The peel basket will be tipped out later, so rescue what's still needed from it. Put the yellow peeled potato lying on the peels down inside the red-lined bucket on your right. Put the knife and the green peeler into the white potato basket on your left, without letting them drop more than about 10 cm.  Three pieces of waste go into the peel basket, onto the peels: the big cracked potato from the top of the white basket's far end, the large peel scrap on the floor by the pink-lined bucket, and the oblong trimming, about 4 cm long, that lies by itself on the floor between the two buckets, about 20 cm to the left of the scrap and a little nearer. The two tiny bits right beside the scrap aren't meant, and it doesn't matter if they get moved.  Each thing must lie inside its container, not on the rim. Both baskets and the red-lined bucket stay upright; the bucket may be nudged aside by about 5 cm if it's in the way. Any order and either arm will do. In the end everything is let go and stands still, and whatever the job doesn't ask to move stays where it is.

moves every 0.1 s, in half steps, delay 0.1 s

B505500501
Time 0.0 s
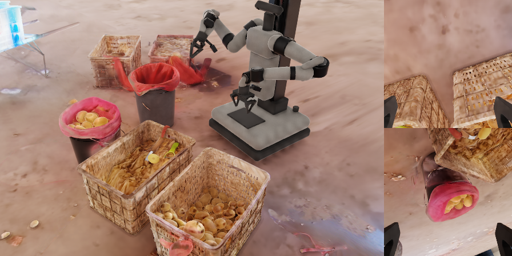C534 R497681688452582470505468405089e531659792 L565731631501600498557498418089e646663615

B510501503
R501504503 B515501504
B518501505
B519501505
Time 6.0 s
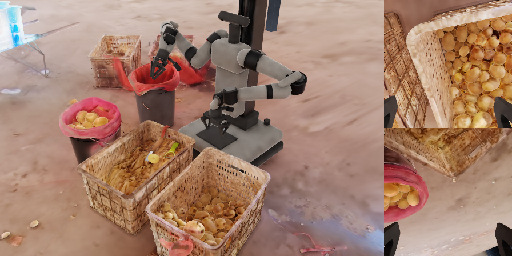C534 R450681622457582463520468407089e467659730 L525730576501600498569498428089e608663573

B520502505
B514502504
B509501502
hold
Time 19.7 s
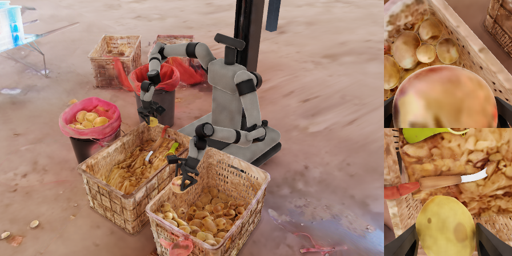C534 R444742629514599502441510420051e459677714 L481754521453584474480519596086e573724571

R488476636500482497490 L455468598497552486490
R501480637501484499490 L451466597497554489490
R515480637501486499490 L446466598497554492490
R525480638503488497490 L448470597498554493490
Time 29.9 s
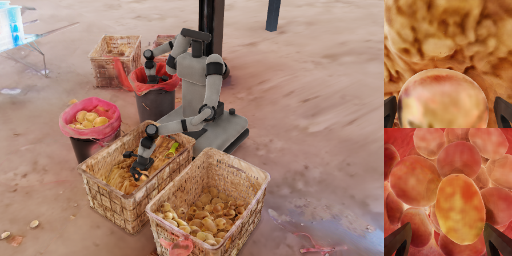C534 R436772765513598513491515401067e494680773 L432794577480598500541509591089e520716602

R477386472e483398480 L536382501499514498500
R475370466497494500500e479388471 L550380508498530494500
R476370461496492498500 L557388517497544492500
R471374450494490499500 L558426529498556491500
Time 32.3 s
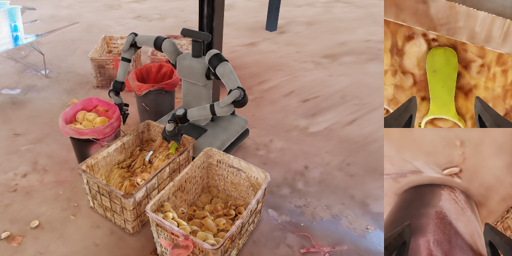C534 R381801691492596472598503482067e414681733 L474779619509597522593499464053e553694598

R512644466495486496500 L496504495
R509616449495494496500 L499504496
R504594445495496496500 L499504496
R502564459 L498502497
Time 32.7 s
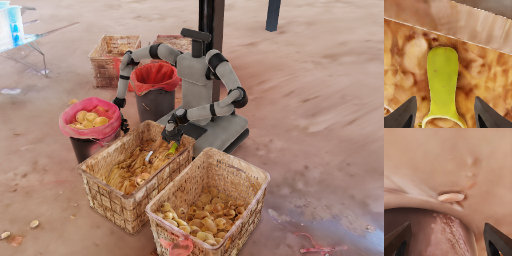C534 R382826688495596472599502489067e410700724 L474779619509597522593500464053e552694598

R504544468
R505522476e503520473
R495504484e499504481
R496492481
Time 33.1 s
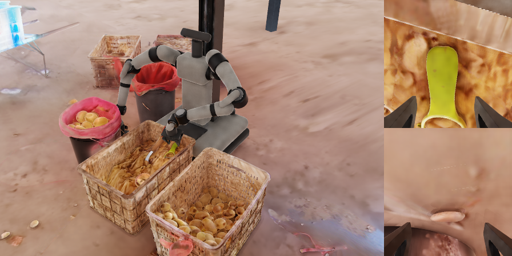C534 R384834688497596474599500489067e410708720 L474779618509597522594499465053e552694598

R488488474493502500500
R491488477493502500500
R493490480
R493492483
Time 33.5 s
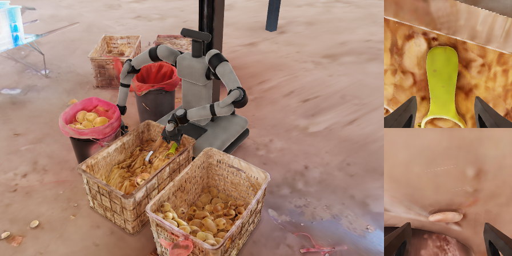C534 R383833686496596472599501489067e410708719 L474779618509597522594499465053e552694598

R498496487
R500500493
hold
hold
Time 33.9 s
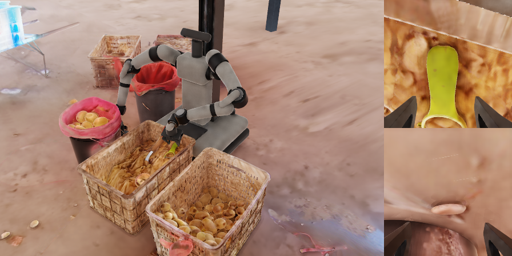C534 R383832684496595471599501489067e410708719 L474779618509597522594500465053e552694598

hold
R500506500 L501506502
R500508500 L500510503
R501510502 L500512503
R501512504 L500514503
R502516506e502508476 L498514504
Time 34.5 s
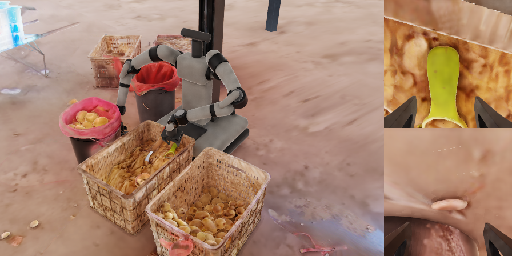C534 R382832683496595469599501489067e410708718 L474780619509597521593500464053e552695598

R503516508e502506472 L499512506
R503512500 L499510506
R491504487 L502512506
R493508498 L502514506
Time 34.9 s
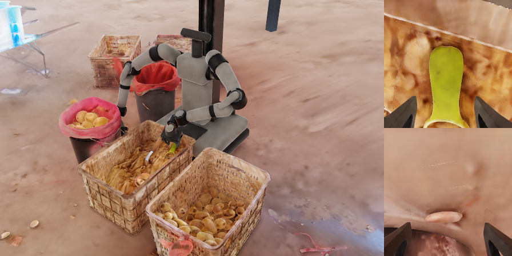C534 R383834683497595470599500489067e410710715 L473781619508597521593500464053e551696598

R498512504 L504516505
R500512503 L502516506
R502512503e503508480 L502514506
R504514505e505508479 L502514506
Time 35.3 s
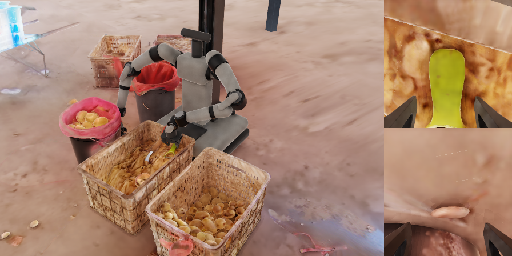C534 R382835683496595469599500488067e411710713 L473783619508597521593500464053e551697598

R502514503 L504512505
R495508494 L505514506
R496510498 L504514505
R497512502 L502516506
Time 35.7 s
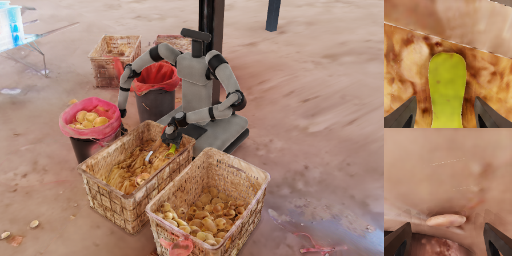C534 R383837683496595470599500488067e411712711 L473785620508597521593500464053e551698598

R498510501 L502514506
R505514506 L504510505
R505514506 L502506503
R502514506 L501504502
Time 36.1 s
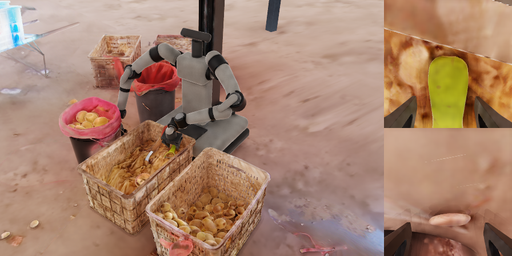C534 R382837682496595469599500488067e412713710 L473786620508597521594500465053e551698598

R501514504e505512484 L502504503
R502514503e505512484 L502504503
R504514502 L501504502
R500512500
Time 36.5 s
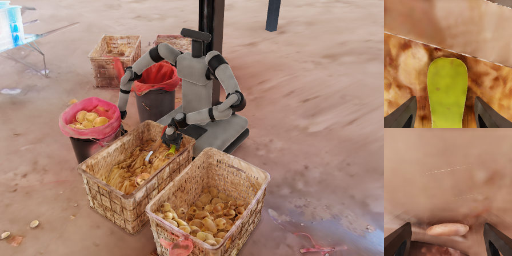C534 R383839682496595470599500488067e412715708 L474786620509597522594500465053e551698598

R497512502
R501514504
R505514504
R500500500500500500500 L500500500
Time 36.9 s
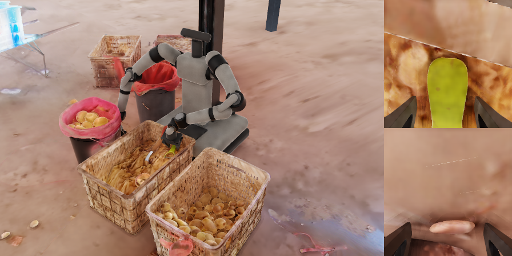C534 R382839681496595469599500488067e413715708 L474786620509597522594500465053e551698598

hold
hold
R501504504
R502506503
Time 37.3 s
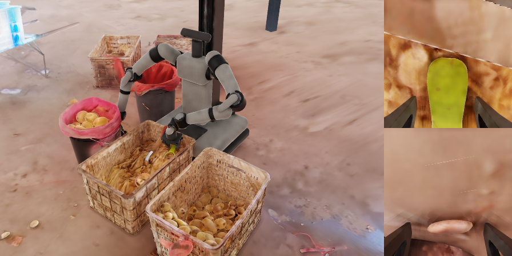C534 R382839681497595469599500488067e413715708 L474786620509597522594500465053e551698598

R502504506503494500500
R504502512504488502500
R502502513504486502500
R501504512503488500500
R500504510503492500500
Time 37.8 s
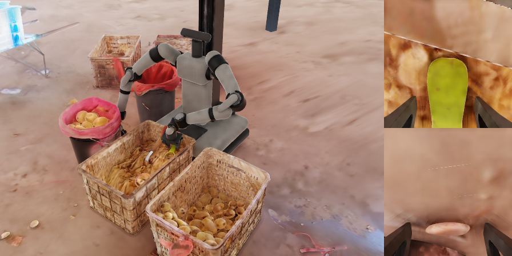C534 R383839682498595470600501495067e413715708 L474786620509597522594500465053e551698598

R500504510
R500504507
R502504506
R502504506
R500504507
R499504506
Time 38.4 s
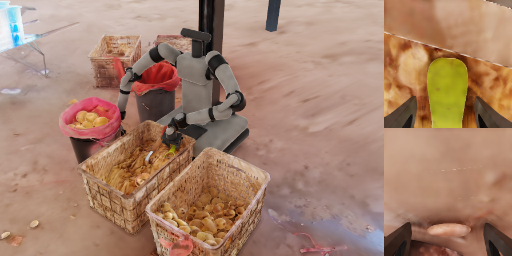C534 R382839682498596470600501496067e413715707 L474786620509597522594500465053e551698598

R501502504
R500502503
R500502503
hold
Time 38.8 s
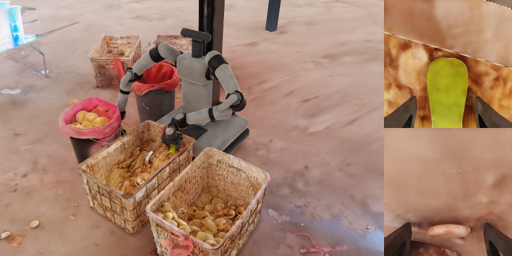C534 R382839683498596471600501497067e413715707 L474786620509597522594500465053e551698598

hold
R500502500500500500460 L500502500500500500460
R500504500500500500460 L500502500500500500460
R500502500500500500460 L500502500500500500460
R499502498500500500465 L500502500500500500472
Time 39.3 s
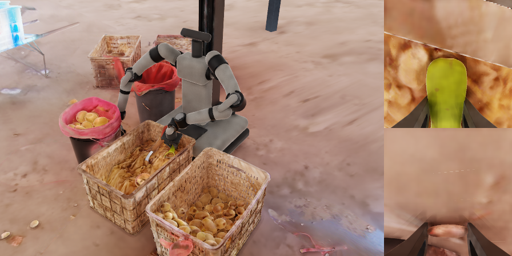C534 R383839683499596471600500497036e413715707 L474786620509597522594500465029e551698598

R497502500500500500465 L500502500500500500472
R500502500500500500465 L500502500500500500472
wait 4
R502478506 L500478497
R502452513 L499452496
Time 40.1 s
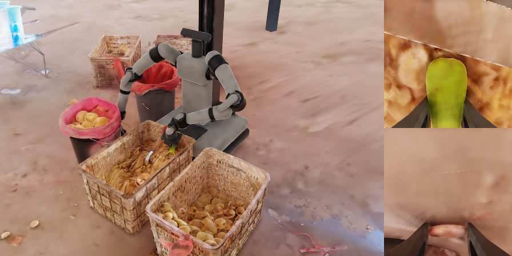C534 R384839683500596471600499498036e412711709 L474786621508597522594500465029e551696598

R498412521500506500490 L500414483498500501490
R490384527501512504490 L497390465494500502490
R502368523501516504490 L503382440489498505490
R513364515500518503490 L510386428488498507490
